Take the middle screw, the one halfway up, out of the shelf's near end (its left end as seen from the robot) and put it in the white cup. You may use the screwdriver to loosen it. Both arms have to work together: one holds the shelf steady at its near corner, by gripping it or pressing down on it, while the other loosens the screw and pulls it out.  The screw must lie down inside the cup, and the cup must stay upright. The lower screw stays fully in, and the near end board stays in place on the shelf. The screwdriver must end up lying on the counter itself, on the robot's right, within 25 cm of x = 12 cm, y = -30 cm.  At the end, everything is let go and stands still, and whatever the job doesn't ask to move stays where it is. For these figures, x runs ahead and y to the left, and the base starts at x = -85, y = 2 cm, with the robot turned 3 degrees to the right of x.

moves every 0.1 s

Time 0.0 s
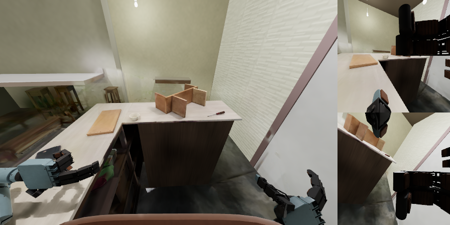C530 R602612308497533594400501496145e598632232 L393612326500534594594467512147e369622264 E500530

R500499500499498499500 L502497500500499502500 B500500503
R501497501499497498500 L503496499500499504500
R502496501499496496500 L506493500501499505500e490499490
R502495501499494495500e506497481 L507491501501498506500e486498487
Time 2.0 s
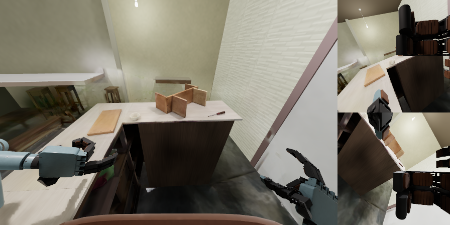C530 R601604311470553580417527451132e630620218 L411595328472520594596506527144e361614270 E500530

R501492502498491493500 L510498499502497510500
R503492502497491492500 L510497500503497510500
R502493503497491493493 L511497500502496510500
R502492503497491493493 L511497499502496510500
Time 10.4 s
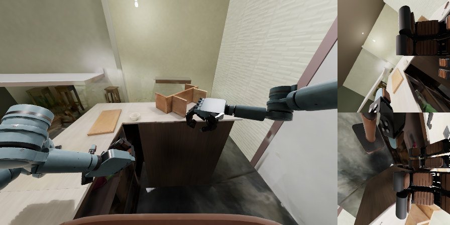C530 R529579350500600500561500421031e593505283 L436589328449481584566554552135e392581304 E500530

R485499503
R487500502
R486500503500499500492
R485499503500499500492
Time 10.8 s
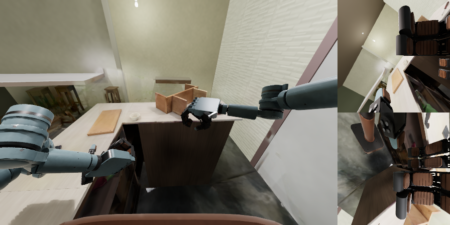C530 R524579352500600500562500421024e589507285 L436589328449481584566554552135e392581304 E500530

R485500503
R486500503
R485500503
R485499503
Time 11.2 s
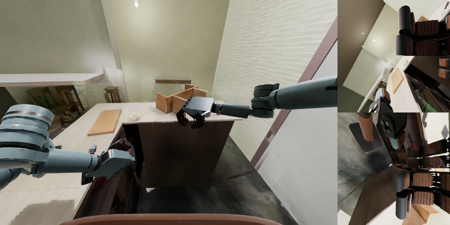C530 R519579354500600500562500421023e586508286 L436589328449481584566554552135e392581304 E500530

R485499503
R487500503
R487500502500499500492
R485500503500499500492
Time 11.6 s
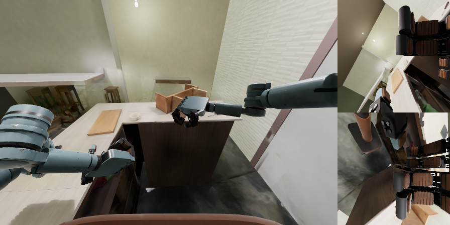C530 R513579356500600500562500421016e582510287 L436589328449481584566554552135e392581304 E500530

R485500503
R485500502
R485499503
R485499503
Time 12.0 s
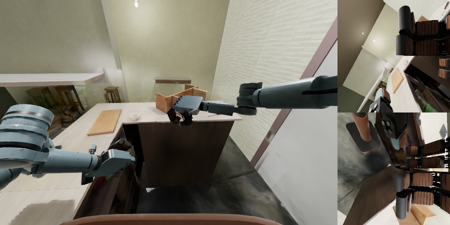C530 R508579358500600500562500422014e579512288 L436589328449481584566554552135e392581304 E500530

R485500503
R486500502
R486500502500500500493
R486499503500500500493
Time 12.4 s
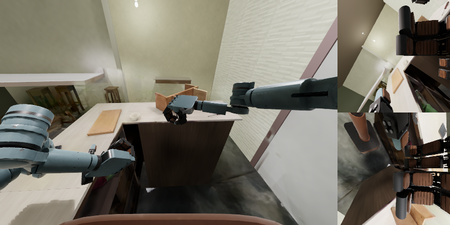C530 R502579360500600500561500421007e575514289 L436589328449481584566554552135e392581304 E500530

R485499502
R485500503
R485500503
R485500502
